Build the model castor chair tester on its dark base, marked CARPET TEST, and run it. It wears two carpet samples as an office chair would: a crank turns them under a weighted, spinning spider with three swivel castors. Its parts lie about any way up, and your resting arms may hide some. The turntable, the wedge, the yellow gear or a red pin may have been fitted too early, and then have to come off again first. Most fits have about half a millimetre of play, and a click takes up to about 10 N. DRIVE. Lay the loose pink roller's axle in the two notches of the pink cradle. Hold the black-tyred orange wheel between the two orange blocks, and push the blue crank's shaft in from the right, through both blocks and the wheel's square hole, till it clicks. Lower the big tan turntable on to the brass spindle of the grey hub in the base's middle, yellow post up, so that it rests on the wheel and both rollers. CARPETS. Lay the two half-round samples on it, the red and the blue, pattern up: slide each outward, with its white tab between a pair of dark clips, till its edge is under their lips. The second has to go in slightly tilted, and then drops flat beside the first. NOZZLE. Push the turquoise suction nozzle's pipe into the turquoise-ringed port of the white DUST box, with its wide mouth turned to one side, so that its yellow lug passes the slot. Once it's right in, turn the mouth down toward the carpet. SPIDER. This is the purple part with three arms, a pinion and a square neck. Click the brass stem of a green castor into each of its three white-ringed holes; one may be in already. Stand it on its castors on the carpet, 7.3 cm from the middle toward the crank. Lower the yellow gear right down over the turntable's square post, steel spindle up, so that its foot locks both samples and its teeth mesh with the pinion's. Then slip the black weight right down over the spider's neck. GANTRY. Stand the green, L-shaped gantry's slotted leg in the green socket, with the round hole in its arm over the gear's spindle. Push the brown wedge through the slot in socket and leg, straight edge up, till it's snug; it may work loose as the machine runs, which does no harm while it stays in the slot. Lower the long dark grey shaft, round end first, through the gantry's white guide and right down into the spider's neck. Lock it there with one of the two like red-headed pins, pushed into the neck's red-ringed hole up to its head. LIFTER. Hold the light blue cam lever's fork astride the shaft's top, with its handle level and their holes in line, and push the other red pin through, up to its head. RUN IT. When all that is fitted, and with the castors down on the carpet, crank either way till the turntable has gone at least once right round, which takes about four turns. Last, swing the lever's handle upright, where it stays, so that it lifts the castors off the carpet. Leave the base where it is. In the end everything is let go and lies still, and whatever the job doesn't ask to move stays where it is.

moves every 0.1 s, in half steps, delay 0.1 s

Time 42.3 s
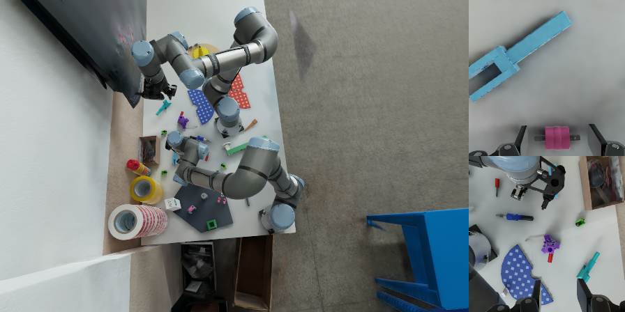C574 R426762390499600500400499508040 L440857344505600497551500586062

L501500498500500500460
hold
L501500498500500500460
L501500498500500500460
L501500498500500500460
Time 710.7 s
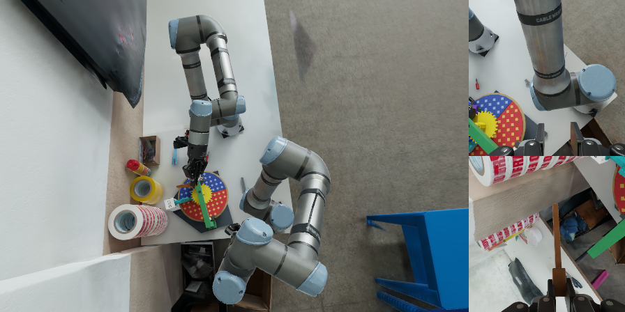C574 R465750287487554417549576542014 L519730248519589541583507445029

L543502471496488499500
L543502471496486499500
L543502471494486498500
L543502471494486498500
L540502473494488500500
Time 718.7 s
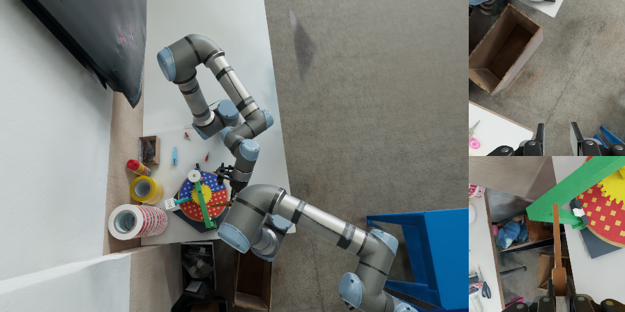C574 R503782271478579442505560580014 L617761194500600502583499556029

R522540490515492513490 L507508498
R522542490515492513490 L504504499
R522544490515492513490 L502504501
R519534493512494510490
R517534493512494510490
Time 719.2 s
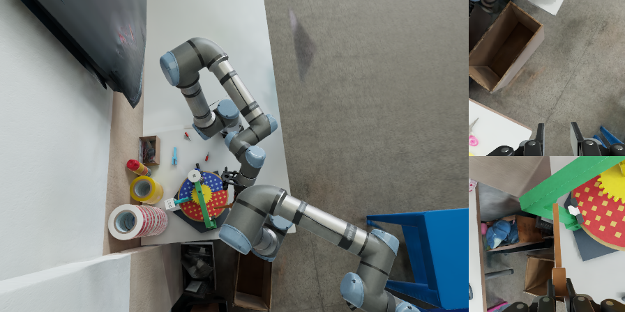C574 R506788270475581447498554584014 L618762194500600501582499557029

R514536494512494510490
R513540493512492510490
R513544493513492512490
R513546493513492512490
R513546492513492512490
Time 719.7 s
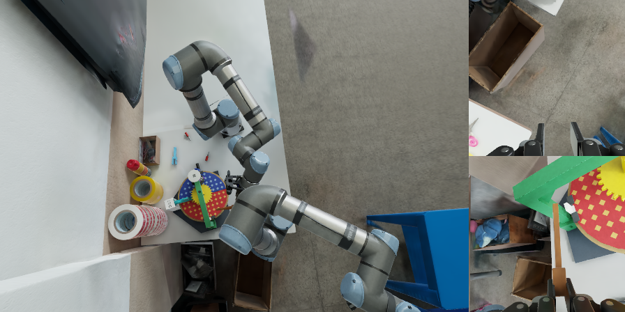C574 R508794269472583452492548587014 L619762194500600501582500557029

R511542493512494510490
R509542492512494510490
R507542492512494510490
R506544494513494511490
R504546493513494511490
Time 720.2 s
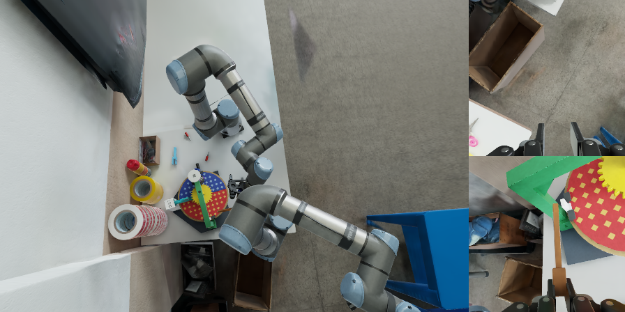C574 R510800268469584456487543590014 L619762194500600501582500557029

R504548493514494509490
R502548492514496509490
R502548492514496509490
R502540492512496508490
R502542492510496507490
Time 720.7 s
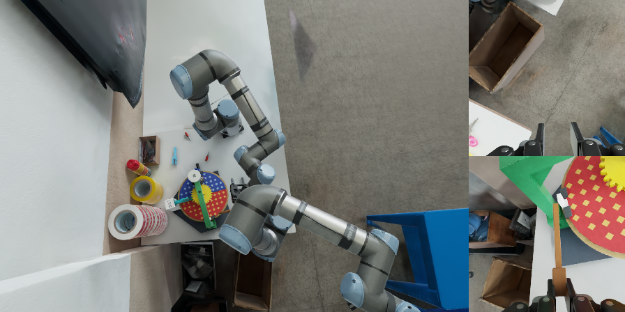C574 R510807267466586461482535592014 L619762194500600501582499557029

R500542492510496507490
R500544492510496507490
R499546491512496508490
R499548491512496508490
R499548491512496508490
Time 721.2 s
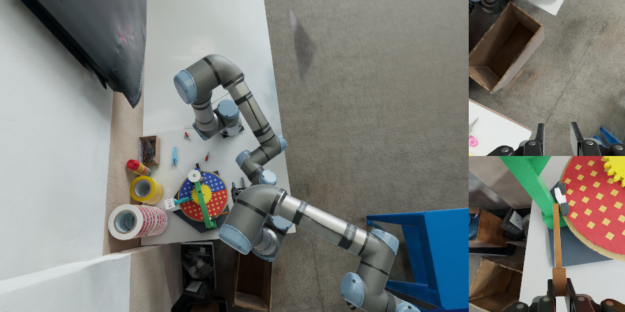C574 R510813266463586465479529593014 L619762194500600501582499557029

R499548491512496508490
R498542493510496507490
R499542491511496506490
R499542491511496506490
R499544491511496506490
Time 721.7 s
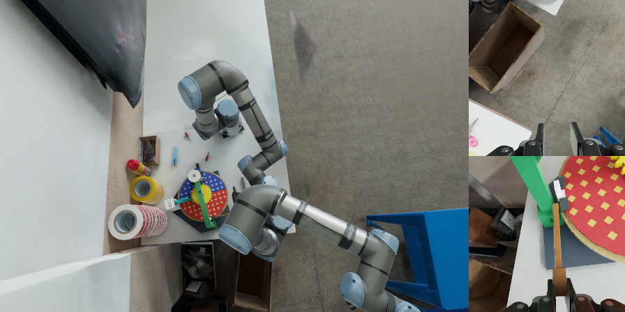C574 R510821265460587470476522595014 L619762194500600501582499557029

R497546491511496506490
R497548491511496506490
R497548491511496506490
R497548489511498506490
R497542491509498505490
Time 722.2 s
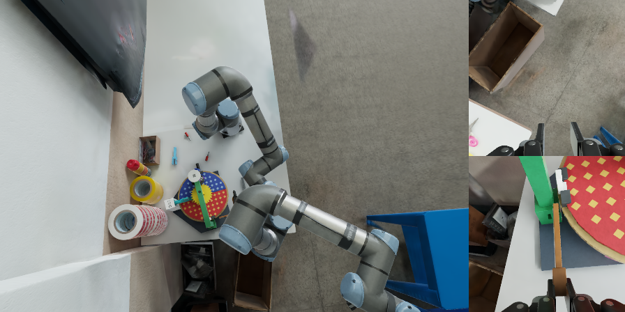C574 R509828264458587474474515595014 L619762194500600501582499557029

R497542491509498505490
R495544490509498505490
R495544490509498505490
R495546488509498505490
R495544488509498505490
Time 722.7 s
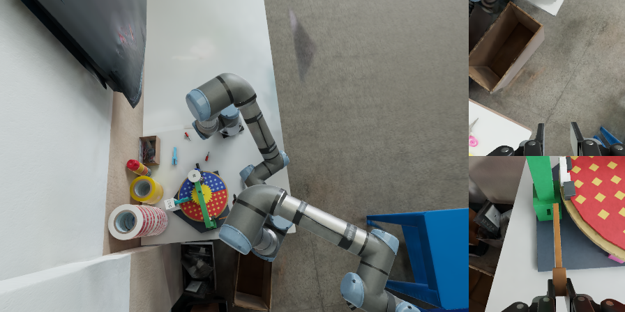C574 R509835262456587478472510596014 L619762194500600501582499557029

R497540491510498503490
R497538491508498502490
R496534492508498502490
R496530492508498502490
R496526492506498502490
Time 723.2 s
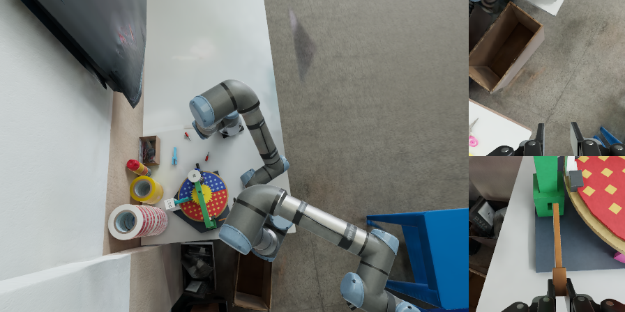C574 R508841261454587482471505596014 L619762194500600501582499557029

R496524492
R494520494
R494518494
R494516494502500501490
R493516496
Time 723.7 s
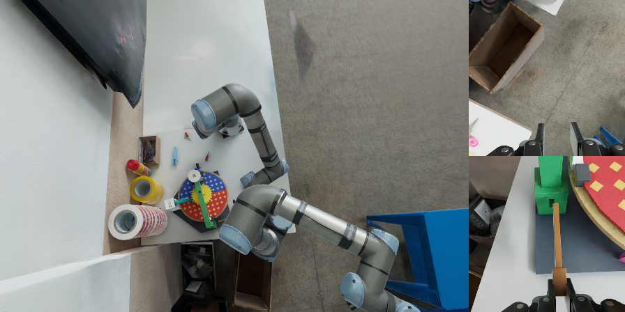C574 R507844260454587483470503595014 L619762194500600501582499557029

R493514496
R493512496
R493510496
R495510496
R495510496502498501490
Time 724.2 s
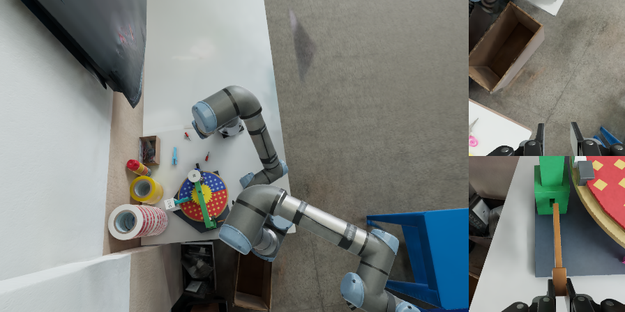C574 R506846260453587484470502596014 L619762194500600501582499557029

R495510496
R494510498
R494508498
R496508499
R496508499
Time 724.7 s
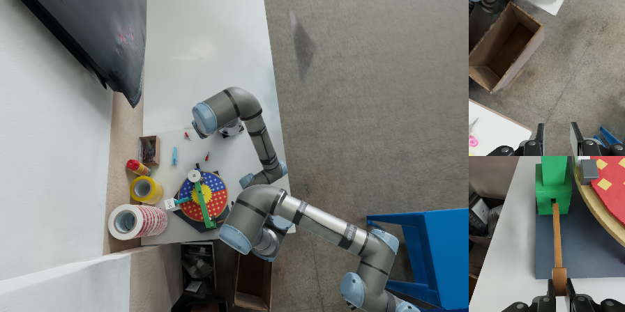C574 R505847259453587484470501595014 L619762194500600501582499557029

R496508499
R494508498
R494508498
R494508498
R496506499
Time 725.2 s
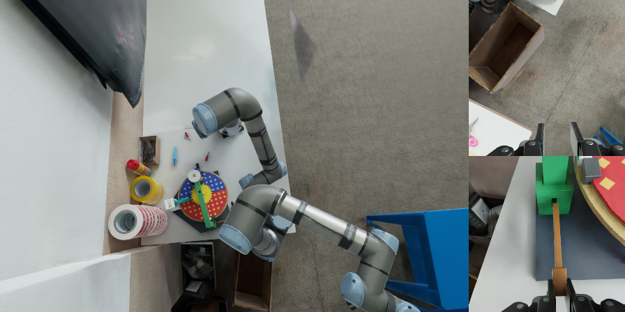C574 R505848259453587484470501595014 L619762194500600501582499557029

R496506499
R498504499
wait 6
R498500499
R496500499501500503490
R495500496
R493500496
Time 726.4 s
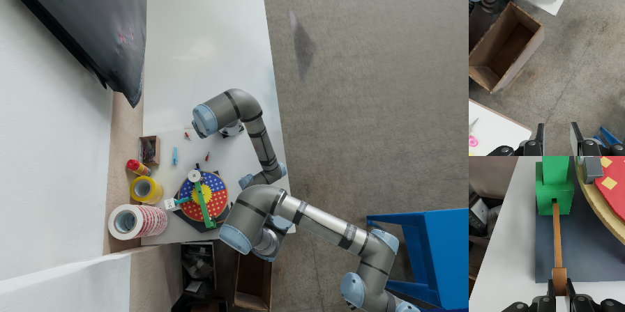C574 R504849259453587484470501595014 L619762194500600501582499557029

R494498494
R495498494
R495498496
R495498496
R497498497
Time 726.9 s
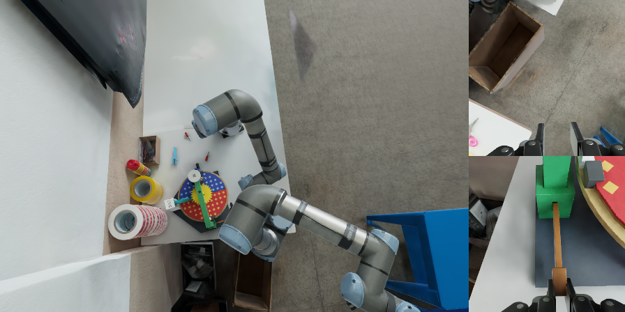C574 R503849258452587485470500595014 L619762194500600501582499557029

R497498497
R495498496
R495498496
R495498496
R495500496
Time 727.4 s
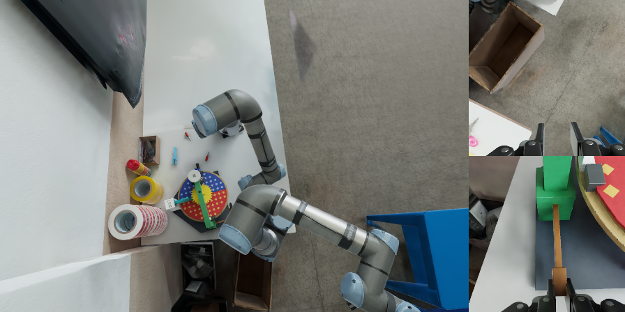C574 R502849258452586485470500595014 L619762194500600501582499557029

R495500496
R495500496
R495500496
R497500497
R497498497
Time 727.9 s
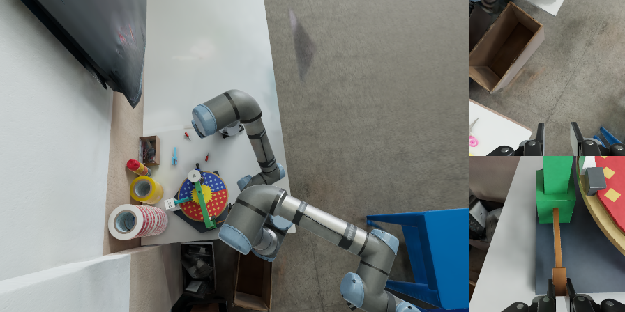C574 R501849258452586485470500595014 L619762194500600501582499557029

R495498496
R497498497
R495498496
R495498496
R495500496
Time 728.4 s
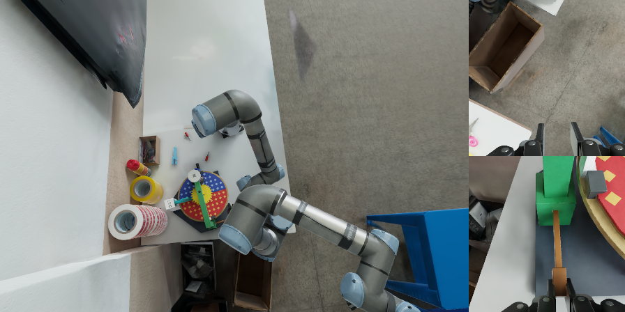C574 R501849257452586485470500595014 L619762194500600501582499557029

R495500496
R495500496
R495500496
R495500496
R495498496
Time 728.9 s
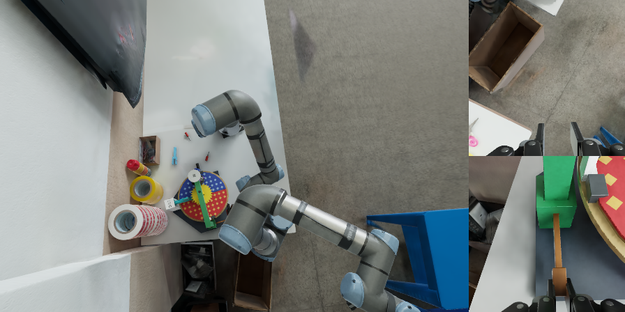C574 R500849257452586485470500595014 L619762194500600501582499557029

R493498496
R493498496
R493498496
R495500496
R495500496
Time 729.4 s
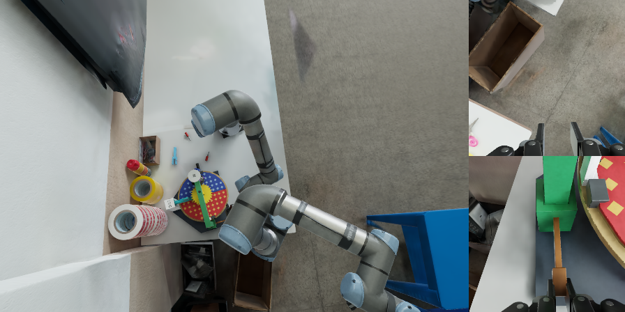C574 R499849257452586485470500595014 L619762194500600501582499557029

R495500496
R495500496
R493498496
R493498496
R493498496
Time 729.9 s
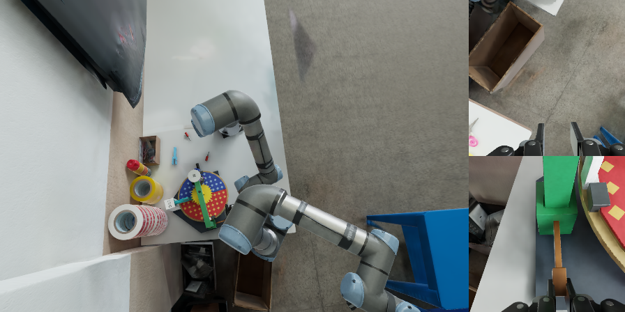C574 R498849256452586485470500595014 L619762194500600501582499557029

R493498496
R495500496
R495500496
R495500496
R495500496
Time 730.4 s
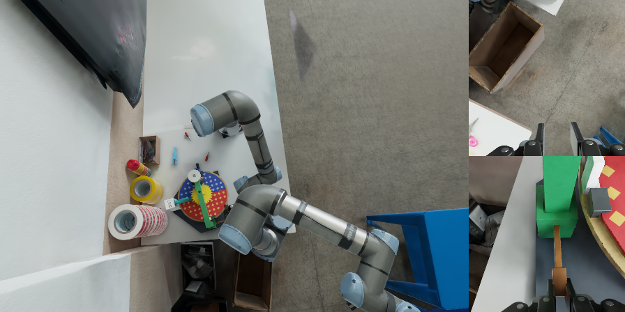C574 R496849256452586485470500595014 L619762194500600501582499557029

R495498496
R495498496
R493498496
R495498496
R495500496
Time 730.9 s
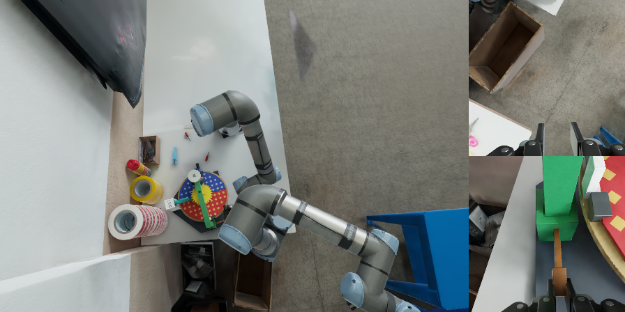C574 R495849256452586485470500595014 L619762194500600501582499557029

R495500496
R495500496
R493500496
R493498496
R493498496
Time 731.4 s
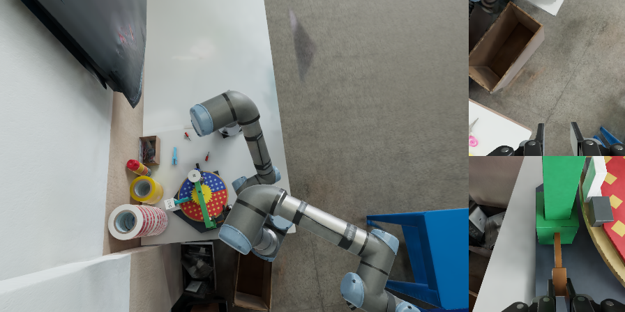C574 R494849255452586485470500595014 L619762194500600501582499557029

R495498496
R495498496
R495500496
R493500496
R493500496
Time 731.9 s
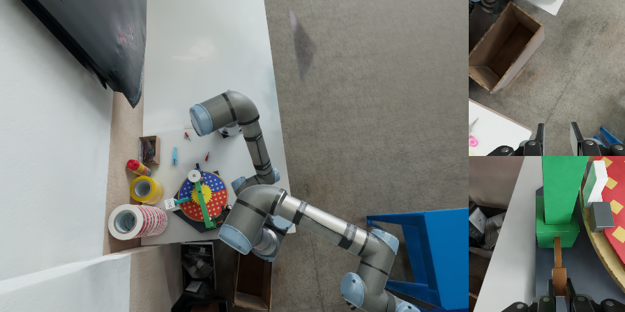C574 R493849255452586485470500595014 L619762194500600501582499557029

R493498496
R494500498
R494500498
R494500498
R496500499
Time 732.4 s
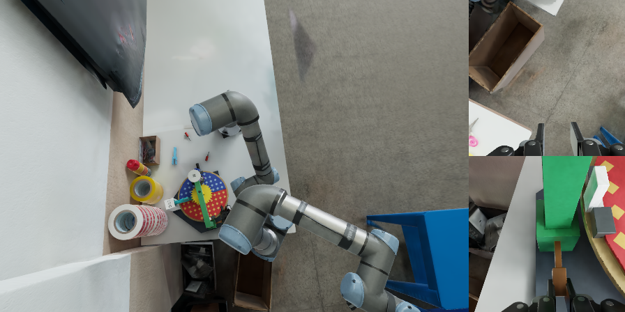C574 R492849255452586485470500595014 L619762194500600501582499557029

hold
hold
hold
hold
R500500500500500500514
R500500500500500500505
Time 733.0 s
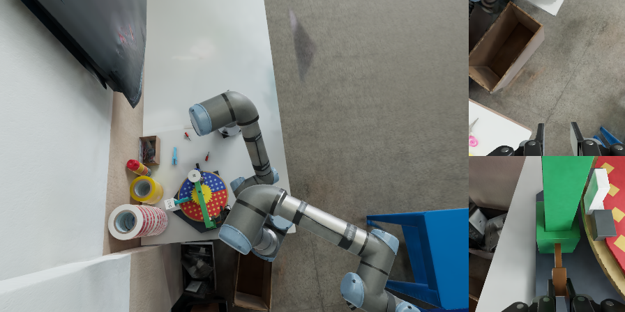C574 R491849254452587484470500595014 L619762194500600501582499557029

R500500500500500500505
R500500500500500500505
R500500500500500500505
R500500500502500501495
hold
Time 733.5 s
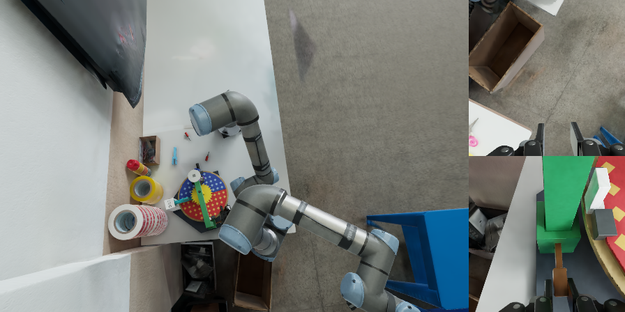C574 R492849254452587484470500595019 L619762194500600501582499557029

hold
hold
hold
hold
hold
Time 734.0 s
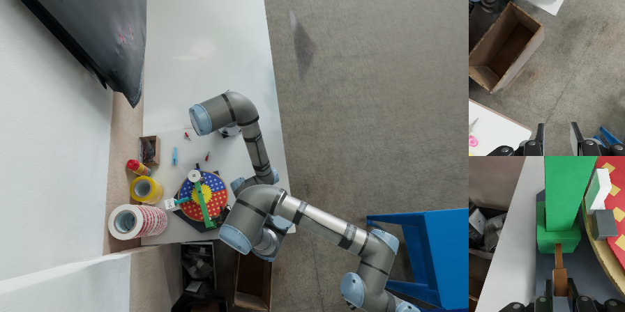C574 R492849254452587485470500595019 L619762194500600501582499557029

hold
R504500501
R510500503
R513500504
R515500505
R517500505
R513500504
R513498506
R511498506
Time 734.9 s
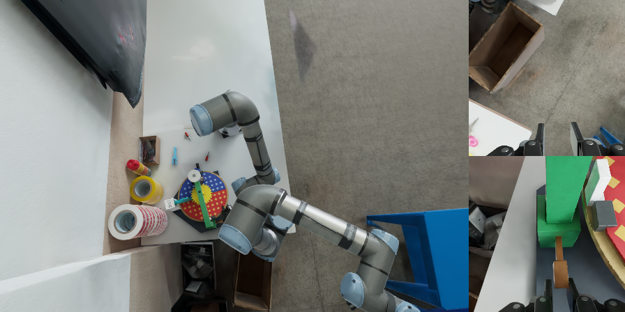C574 R493849255452587485470500595019 L619762194500600501582499557029

R511498506
R511498506
R511498506
R511498506
R510498503
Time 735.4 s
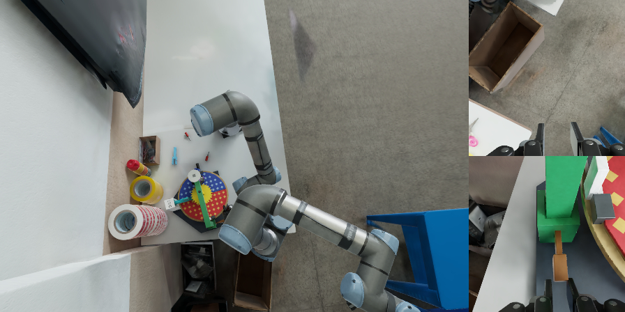C574 R495849255452587485470500595019 L619762194500600501582499557029

R510498503
R510498503
R510498503
R508500502498500499481
R504502501498500499481
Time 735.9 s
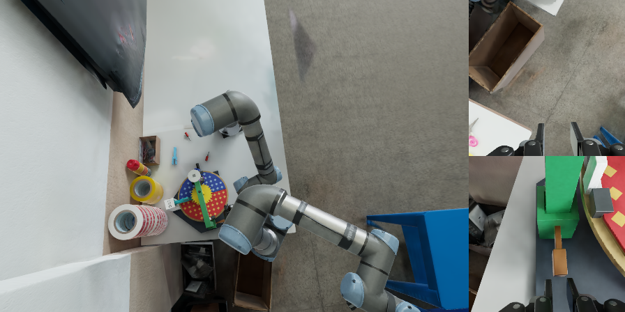C574 R496849256452587485470499595019 L619762194500600501582499557029

R503504499498500499481
R501504498
R501504498500500500488
R500504500
hold
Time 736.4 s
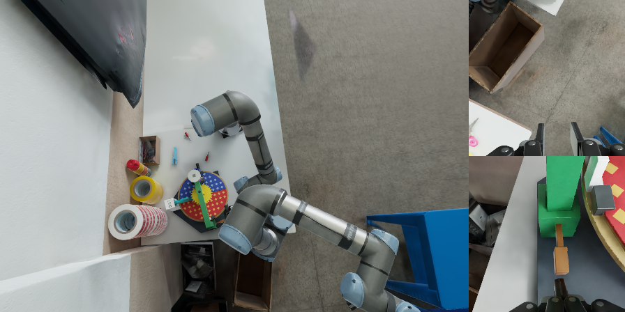C574 R497849256452587485470500595000 L619762194500600501582499557029

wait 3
R498500499
R496500499
R494500498
R492500498
R492500498
R492500498
R492498498
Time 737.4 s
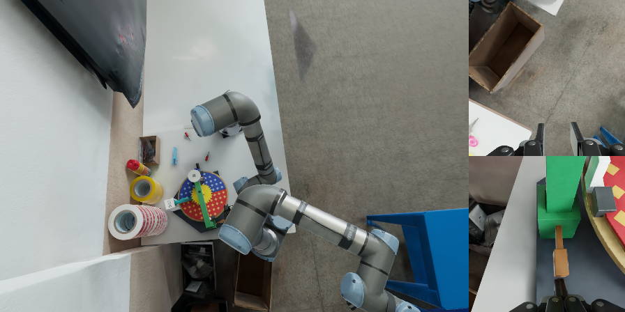C574 R496850255452587485470500595000 L619762194500600501582499557029

R492498498
R492498498
R492498498
R493498496
R493498496
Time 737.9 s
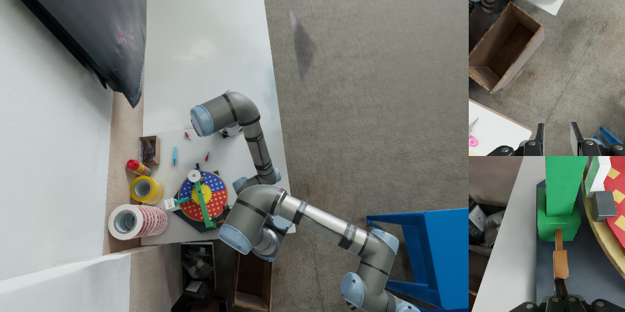C574 R495850255452587485470500595000 L619762194500600501582499557029

R493498496
R492500498
R492500498
R492500498
R492500498
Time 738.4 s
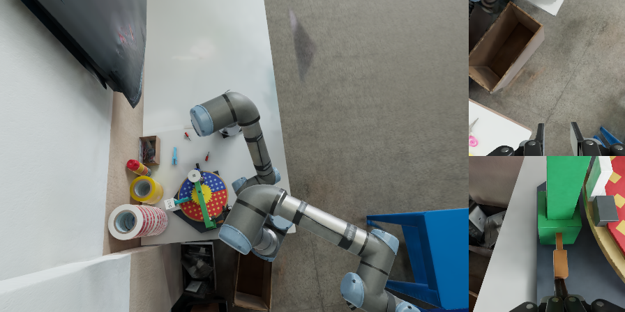C574 R494850255452587485470500595000 L619762194500600501582499557029

R492500498
R492500498
R490500497
R500500500
hold
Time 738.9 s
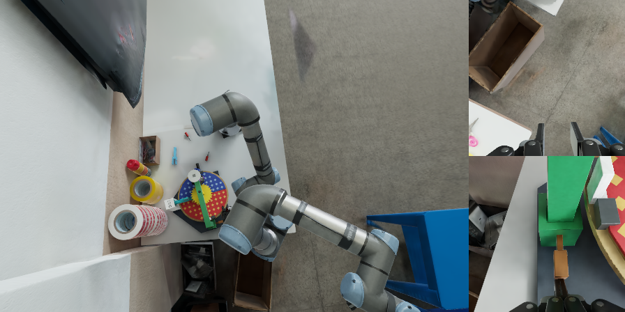C574 R494850254453587485470500595000 L619762194500600501582499557029

hold
R504498501
R504498501
hold
R513494504
R521492507
R525464508
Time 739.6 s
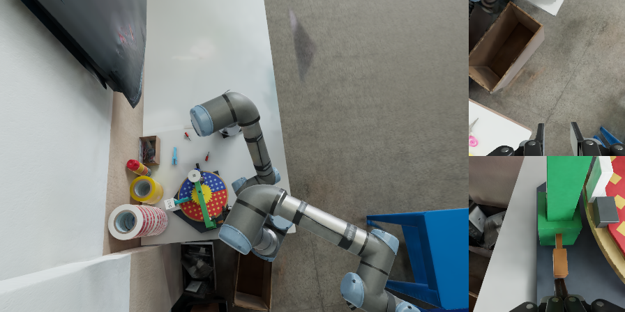C574 R494850255452587485470499595000 L619762194500600501582499557029

R527438506
R525412506
R522394505
R515414505
R510438503
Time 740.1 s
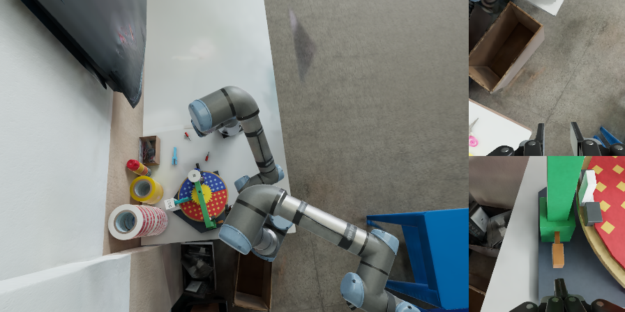C574 R497842256452586485470499595000 L619762194500600501582499557029

R506464502
R504480501
R502490501
R502494501
hold
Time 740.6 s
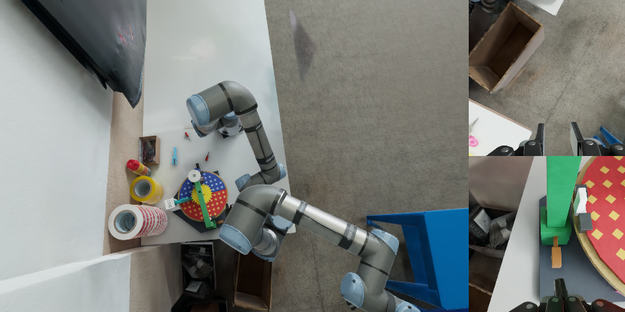C574 R499835256452587485470500595000 L619762194500600501582499557029

hold
hold
hold
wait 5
R503498511505492497530
R508492521509486497530
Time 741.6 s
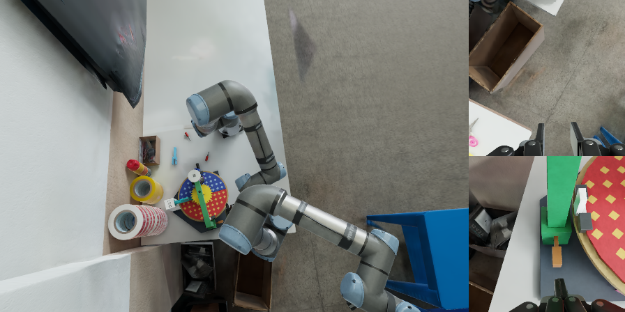C574 R499834256452587485470500595000 L619762194500600501582499557029

R512484529512480495530
R515478534514476494530
R514480529512480495522
R513480531512478495506
R515480534512476495500
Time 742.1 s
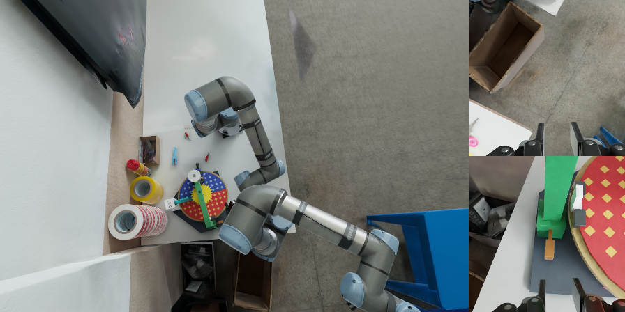C574 R500833260455588486462495592030 L619762194500600501582499557029

R515480538514474494500
R517480541514472494500
R516480543514470494500
R516482543514470494500
R517482545515470492500
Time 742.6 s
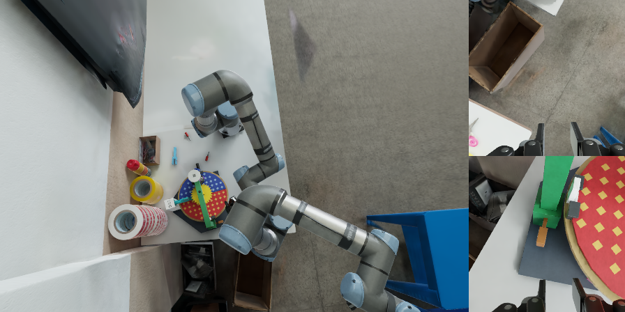C574 R502830266460591487449490585030 L619762194500600501582499557029

R516484543515470492500
R517484545515470492500
R515486545514470494500
R517486545513468493500
R515488545513470493500
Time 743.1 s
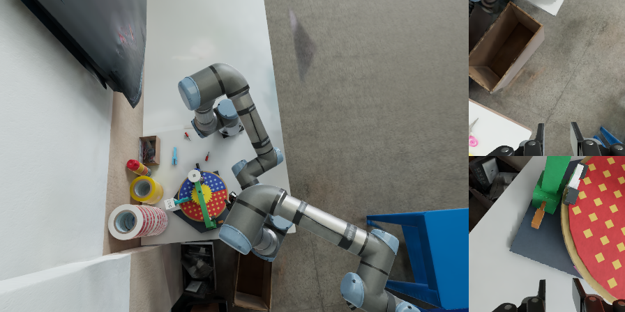C574 R505829272465593488436485575030 L619762194500600501582499557029

R515490545513468493500
R515492545513468492500
R515494547513468492500
R515494545513470493500
R515496545511470493500
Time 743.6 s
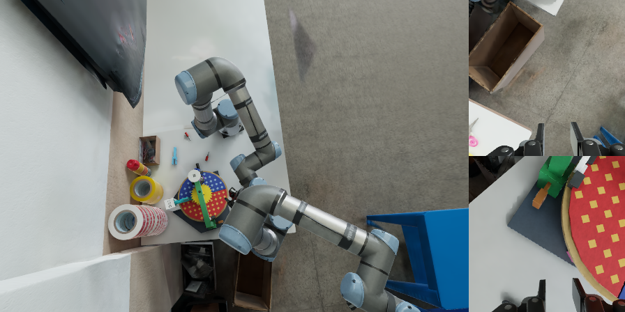C574 R507828278470595489425483564030 L619762194500600501582499557029

R515496545511468493500
R515498547511468491500
R514498542511468493500
R513500544511468491500
R513502544511468493500
